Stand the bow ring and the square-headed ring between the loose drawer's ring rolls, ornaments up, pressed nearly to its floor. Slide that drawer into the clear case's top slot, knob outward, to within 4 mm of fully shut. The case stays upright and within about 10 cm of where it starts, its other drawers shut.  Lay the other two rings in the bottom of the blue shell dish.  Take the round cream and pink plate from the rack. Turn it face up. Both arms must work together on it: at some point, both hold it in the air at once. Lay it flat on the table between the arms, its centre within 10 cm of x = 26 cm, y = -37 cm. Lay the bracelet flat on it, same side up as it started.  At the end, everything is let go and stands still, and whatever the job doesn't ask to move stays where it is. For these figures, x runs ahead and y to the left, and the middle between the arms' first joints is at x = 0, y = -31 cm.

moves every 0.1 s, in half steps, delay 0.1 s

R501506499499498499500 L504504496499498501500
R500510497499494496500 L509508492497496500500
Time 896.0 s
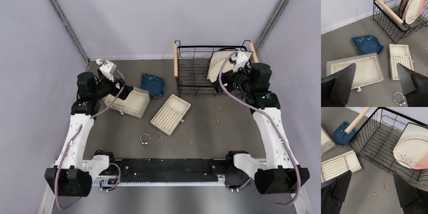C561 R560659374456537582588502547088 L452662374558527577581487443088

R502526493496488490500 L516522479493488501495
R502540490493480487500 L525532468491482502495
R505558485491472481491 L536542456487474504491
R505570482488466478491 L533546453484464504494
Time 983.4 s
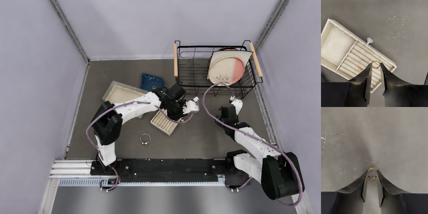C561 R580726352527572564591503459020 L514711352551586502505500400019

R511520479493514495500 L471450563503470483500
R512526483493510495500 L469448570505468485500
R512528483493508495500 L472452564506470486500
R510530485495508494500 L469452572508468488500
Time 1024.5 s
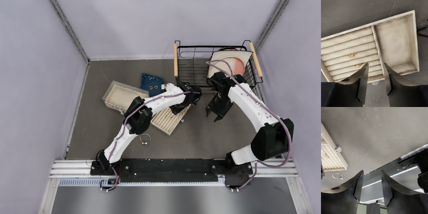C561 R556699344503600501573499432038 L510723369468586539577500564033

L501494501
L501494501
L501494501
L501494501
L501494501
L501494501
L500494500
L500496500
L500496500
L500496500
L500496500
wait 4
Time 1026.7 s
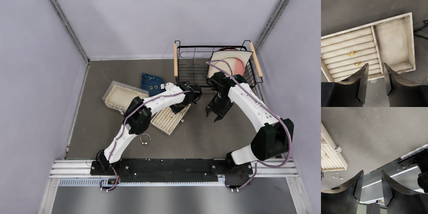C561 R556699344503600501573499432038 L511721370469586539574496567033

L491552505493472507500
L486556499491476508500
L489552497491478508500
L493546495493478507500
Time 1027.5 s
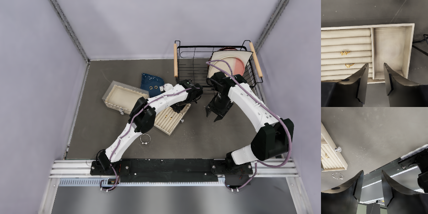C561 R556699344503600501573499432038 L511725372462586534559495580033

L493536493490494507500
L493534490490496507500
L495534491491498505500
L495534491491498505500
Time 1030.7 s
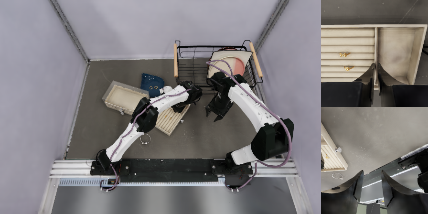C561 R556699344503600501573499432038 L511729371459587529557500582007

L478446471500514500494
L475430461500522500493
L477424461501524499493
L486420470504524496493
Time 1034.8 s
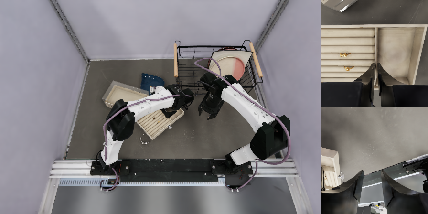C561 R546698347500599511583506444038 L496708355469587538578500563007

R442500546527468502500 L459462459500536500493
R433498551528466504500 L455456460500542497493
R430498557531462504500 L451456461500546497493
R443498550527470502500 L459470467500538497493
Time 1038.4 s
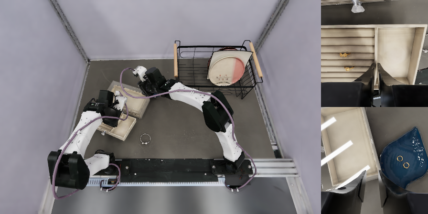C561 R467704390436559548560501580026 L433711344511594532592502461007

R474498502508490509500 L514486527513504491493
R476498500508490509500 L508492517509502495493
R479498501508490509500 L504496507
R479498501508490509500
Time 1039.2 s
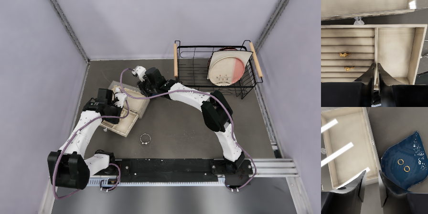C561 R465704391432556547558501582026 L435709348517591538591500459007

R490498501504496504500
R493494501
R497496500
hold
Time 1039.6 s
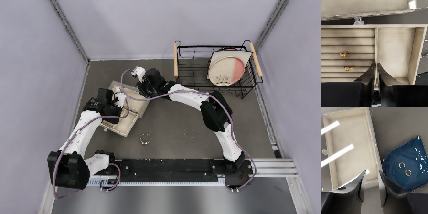C561 R464704391430554547556500583026 L435709348517591538591500459007

hold
hold
L497502497
L497502497
L497502497
L499502496
L500502497
L500502497
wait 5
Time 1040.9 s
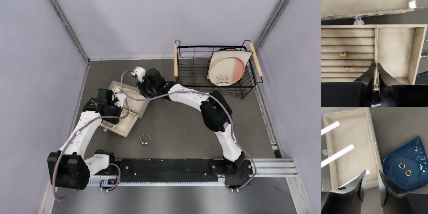C561 R463704390430554547556500583026 L435709348517591538591500459007

R500502500 L501504501
R496504498 L501504504
R493510498 L500508508
R490514498 L501510513
R493520498 L502510517
R496524501 L503508521
R499526501 L503502524
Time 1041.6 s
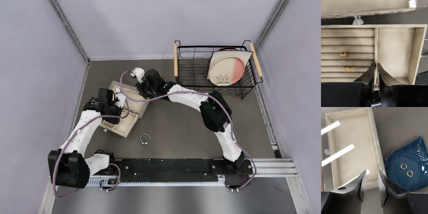C561 R463705389430554546555501583026 L435710348517592536591500459007

R498524504 L505494526507500499493
R498520504 L506492527510500499493
R500522503 L506490530513500496493
R501524501 L506490530513500496493
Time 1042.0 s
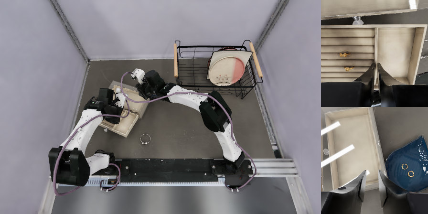C561 R462706389429553547555500583026 L435711348516592536591500459007

R503524500 L506492527513498496493
R503524500496502496500 L505494523511500498493
R503524500496502496500 L505494520511498498493
R504524499496502496500 L504496519509500498493
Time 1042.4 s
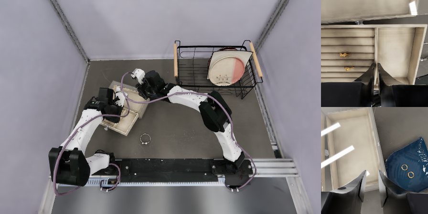C561 R462706390429552547555500583026 L435711350517591539591501459007

R504524499496502496500 L502496514507500499493
R504522499496502496500 L502498511506500497493
R504522499496502496500 L503500506
R503522497496502496500 L503500506
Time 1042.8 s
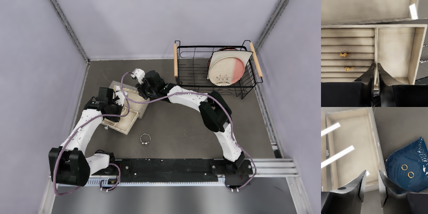C561 R462706390429552547555500583026 L435710351517590541591501459007

R503522497 L503500506
R504520499 L501500504
R504520499496502496500
R504520496497502494500
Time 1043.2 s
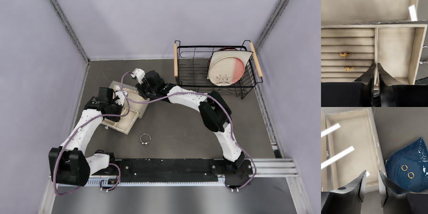C561 R462706390429552548556500583026 L436710352517589541592501460007

R504520496497500494500
R506520495496500493500
R506520495495500494500
R506520495495500494500
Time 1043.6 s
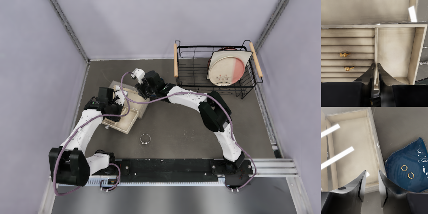C561 R462706390429551548556500583026 L436710352518589542592500460007

R506520495495500494500 L499500499500502503505
R506520495496500493500 L496500498
R506520495496500493500 L493500498
R507520496496500493500 L492498497
R506520495495500494500 L489500497
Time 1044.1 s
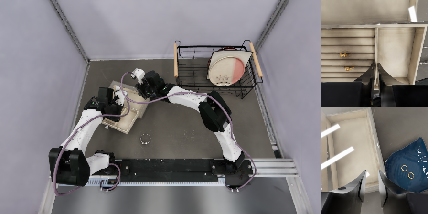C561 R462706390429551548556500583026 L436710352518589542591501460007

R506520495495500494500 L489500497500502500500
R506520495496500493500 L490500498
R506520495496500493500 L493502498
R506520495496500493500 L496502501
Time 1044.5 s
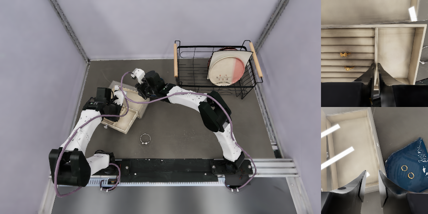C561 R462706390429551548556500583026 L434710353519589543591501459007

R507520496496500493500 L498504504500498500500
R509520495495500494500 L500504506
R509520495495500494500 L501504507501496501500
R507520493496500493500 L504504510501494501500
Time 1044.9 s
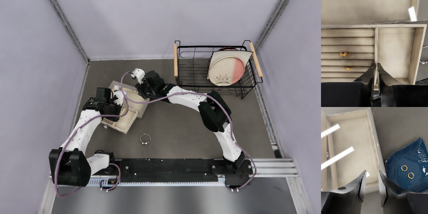C561 R461706390429551548556500583026 L434710353519588543591501458007

R507520493496500493500 L505504512503492500500
R509520495496498493500 L508504514501490499500
R509520495495498494500 L511504515501490499500
R507520493495498494500 L512506516501490499500
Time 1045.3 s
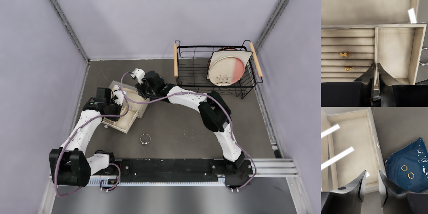C561 R461706390429551548556500583026 L435710353519588544591501459007

R507520493495500494500 L513506518503490500500
R507520493495500494500 L513508520501492499500
R507520493495498494500 L513508520501492499500
R507520493496498493500 L512508519500492500500
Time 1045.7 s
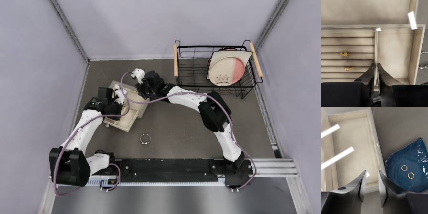C561 R461706390429551548556500583026 L436710355519587546592501461007

R507520493496498493500 L512508516500492500500
R507520493495500494500 L510508510499494501500
R507520493495500494500 L505508506497494500500
R507520493495498494500 L504508504
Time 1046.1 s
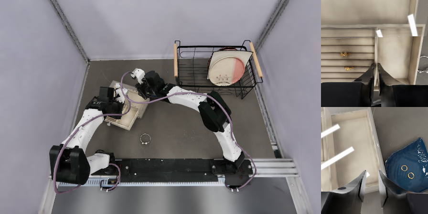C561 R461706390429551548556500583026 L437710357519586548593501462007

R509520495495498494500 L503508503
R507520493496498493500 L503508503
R507520493495498494500 L503506500
R507520493495498494500 L502506496
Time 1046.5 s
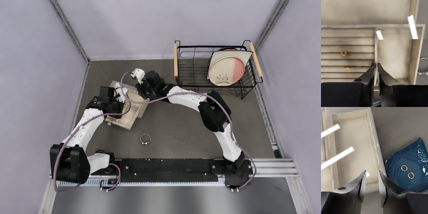C561 R461706390429551548556500583026 L438711358518585549593501463007

R507520493495500494500 L500504494
R507520493495500494500 L499504493
R507520493495498494500 L499504493
R507520493496498493500 L499502493
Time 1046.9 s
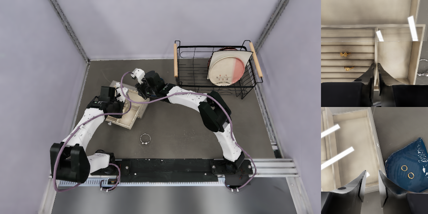C561 R461706390429551548556500583026 L438711358518586549593501465007

R507520493496498493500 L499502493
R507520493495500494500 L499502493
R507520493495500494500 L499502493
R507520493495498494500 L499502493
R507520493495498494500 L499500493
R507520493496498493500 L499500493
R507520493495498494500 L499500496
R507520493495500494500
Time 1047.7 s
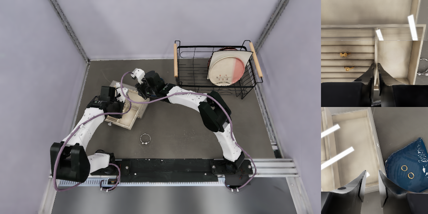C561 R461706390429551548556500583026 L438711358517586547594501465007

R507520493495498494500
R507520493495498494500
R507520493495498494500
R507520493495498494500 L500500500500502500506
R507520493495500494500
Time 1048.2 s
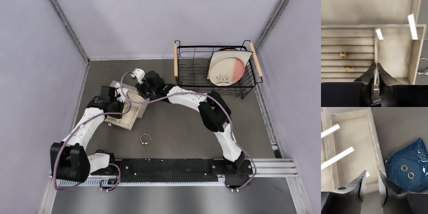C561 R461706390429551548556500583026 L438711358517587547594500465007

R507520493495498494500 L501500501
R507520493495498494500 L501500504
R507520493495498494500 L501500507
R507520493495498494500 L502500511501500499500
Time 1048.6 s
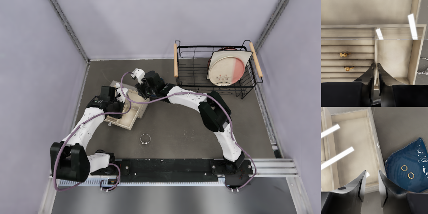C561 R461706390429551548557500583026 L438711358517587546594500465007

R507520493495500494500 L506500519
R507520493495500494500 L507498526
R507520493495498494500 L510496532
R509520495496498493500 L511494536
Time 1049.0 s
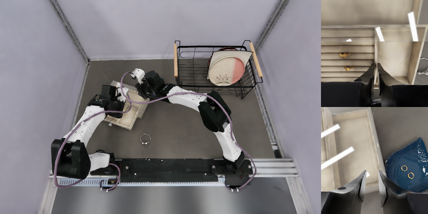C561 R461706390429551548557500583026 L438712359517588544594500465007

R507520493496498493500 L511492536507500499500
R507520493495498494500 L513490537509500498500
R507520493495500494500 L513490534509498498500
R507520493495500494500 L513490534510498496500
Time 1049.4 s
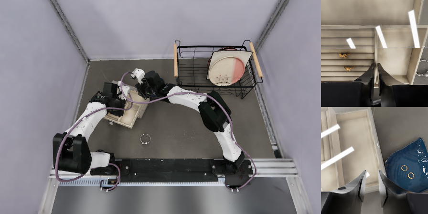C561 R461706390429551548557500583026 L439712361516589543593500464007

R507520493495498494500 L514490536510498496500
R509520495496498493500 L511490533510498496500
R507520493496498493500 L511488533512498495500
R507520493495498494500 L510490532513498496500
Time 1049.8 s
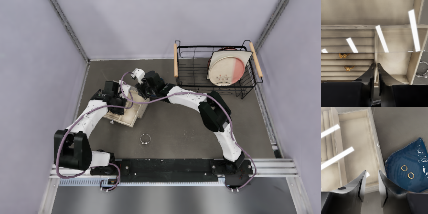C561 R461706390429551548557500582026 L439712362516589542593500464007

R507520493495498494500 L510490532513498496500
R507520493495498494500 L510490532513498496500
R507520493495498494500 L510490532513500496500
R507520493495500494500 L510490532513500496500
R507520493495498494500 L510490532513500496500
R507520493495498494500 L509490530513500496500
R507520493495498494500 L509490530513500496500
R507520493495498494500 L509490530513500496500
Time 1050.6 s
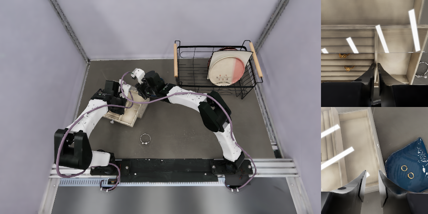C561 R461706390429551549557500582026 L439712363516590542593500464007

R507520493495498494500 L509490530513500496500
R507520493495498494500 L507488526513500496500
R507520493495498494500 L506488521513500496500
R507520493495498494500 L504488513513500496500
R507520493495498494500 L501486507513500496500
R507520493495498494500 L501486504513500496500
R507520493495498494500 L501486504513500496500
R507520493495498494500 L501486507513500496500
R507520493495498494500 L504486510512500495500
R507520493495498494500 L506488516512500495500
R507520493495498494500 L509488522512500495500
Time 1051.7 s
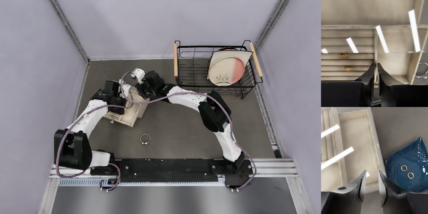C561 R461706390429551549557500582026 L439712363516589542593500464007

R507520493495498494500 L508488523510500496500
R507520493495498494500 L509488524510500496500
R507520493495498494500 L510490526510500496500
R507520493495498494500 L510490526510500496500
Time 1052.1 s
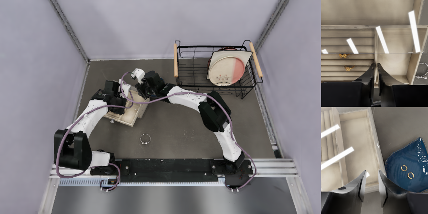C561 R461706390429551549557500582026 L440712363516589543593500464007

R507520493495498494500 L509490524510500496500
R507520493495498494500 L506490521507500496500
R507520493495498494500 L506490519507500496500
R507520493495498494500 L506490519507500496500
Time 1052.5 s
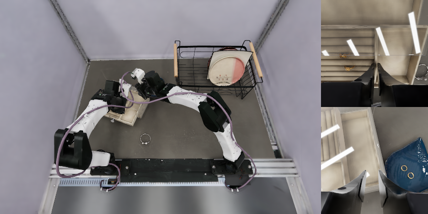C561 R461706390429551549557500582026 L440712364516588544593500464007

R507520493495498494500 L506490519507500496500
R507520493495498494500 L506490519506500497500
R507520493495498494500 L505490517506500497500
R507520493495498494500 L505490514506500497500
R507520493495498494500 L504492510
R507520493495498494500 L503492506
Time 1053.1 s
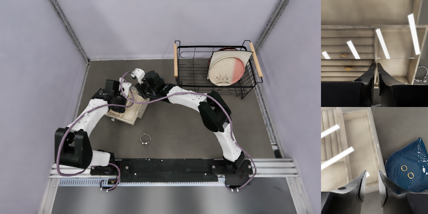C561 R461706390429551549557500582026 L440712366517587546593500464007

R507520493495498494500 L501494501
R507520493495498494500 L500494500
R507520493495498494500 L500496500
R507520493495498494500 L500496500
R507520493495498494500 L500496500
R507520493495498494500
R507520493495498494500
R507520493495498494500
R507520493495498494500
R507520493495498494500 L500498497500500500514
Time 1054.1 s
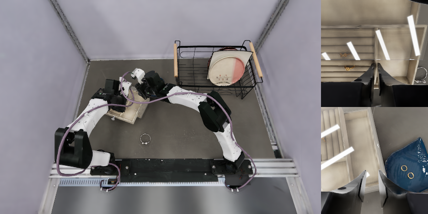C561 R461706390429551549557500582026 L441711366518587546593500464007

R507520493495498494500 L500498497500500500513
R507520493495498494500 L499500496499500501510
R507520493495498494500 L496514484493500501500
R507520493495498494500 L497522479489500502500
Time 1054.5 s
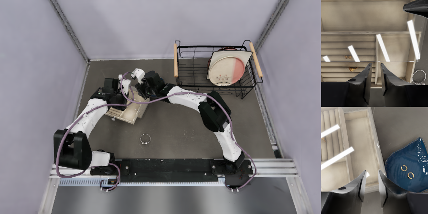C561 R461706390429551549557500582026 L441708369518584551593501464020

R507520493495498494500 L497522479489500502500
R507520493495498494500 L497514479489500502500
R507520493495498494500 L495506477489500502500
R507520493495498494500 L487490471493500501500
R507520493495498494500 L482472465500500500500
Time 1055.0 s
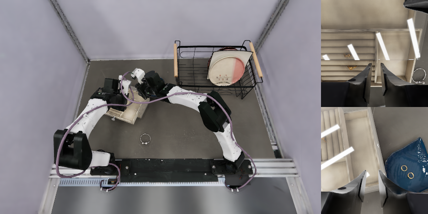C561 R461706390429551549557500582026 L441709367518586548593500464020

R507520493495498494500 L464468449512502495495
R507520493495498494500 L449472436522502491495
R507520493495498494500 L442494428522502491500
R507520493495498494500 L445514426520506492500
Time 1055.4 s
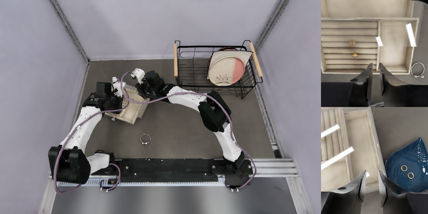C561 R461706390429551549557500582026 L434702359520579558595500468015

R507520493495498494500 L452522430520510492500
R507520493495498494500 L457526439519510494500
R507520493495498494500 L469544455516512496500
R507520493495498494500 L483564467510516496500
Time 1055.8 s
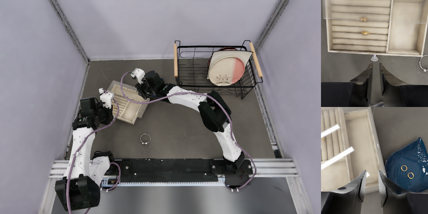C561 R461706390429551549557500582026 L426704350521572567595501470015

R507520493495498494500 L495582483503516497500
R507520493495498494500 L499578501504512499500
R507520493495498494500 L506548524507512502500
R507520493495498494500 L508526539508508500500
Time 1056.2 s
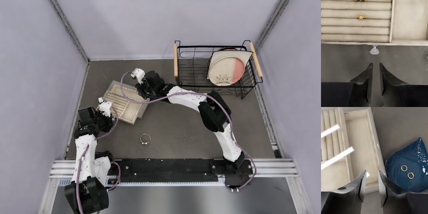C561 R461706390429551549557500582026 L425714346524571566594499467015

R507520493495498494500 L510506546507506502500
R507520493495498494500 L511498544507504502500
R507520493495498494500 L511494544504500502495
R507520493495498494500 L507484548507496502495
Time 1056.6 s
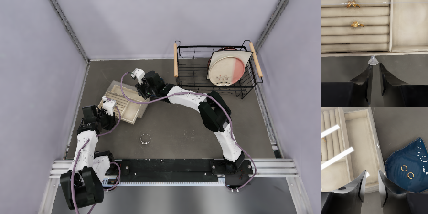C561 R461706390429551549557500582026 L427718350528571564593498463015

R507520493495498494500 L506480560508496503495
R507520493495498494500 L506478568511496503500
R507520493495498494500 L507480570511494503500
R507520493495498494500 L506482568511494503500
